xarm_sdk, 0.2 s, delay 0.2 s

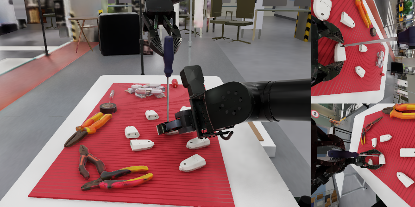R 496 20 247, -22 69 -69, -95 -30 0, 26. L 481 12 15, 37 -75 -54, -90 -44 -1, 61. Camera 483 787 395, 6 -93 -36, -100 -6 0
right.set_servo_cartesian([496.3, 19.7, 246.6, 179.8, 46.3, -72.5])
right.set_gripper_position(231)
left.set_servo_cartesian([480.9, 11.7, 15.0, -179.4, -57.2, -64.4])
left.set_gripper_position(546)

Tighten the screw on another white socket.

right.set_servo_cartesian([496.4, 17.4, 243.8, 179.5, 46.2, -73.0])
right.set_gripper_position(0)
left.set_servo_cartesian([480.8, 11.6, 15.0, -179.5, -57.3, -64.4])
left.set_gripper_position(450)
